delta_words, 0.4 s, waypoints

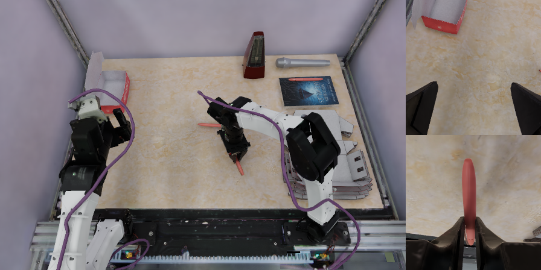R 84 913 414, 1 100 1, 95 -1 32, 12. L -299 721 435, -12 40 91, 97 -15 19, 89. Camera 969, -3 87 49, 100 4 0

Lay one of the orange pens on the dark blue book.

R right 54 up 40 away 46 tipaway 4 ccw 17 tipright 2 close 12 L right 0
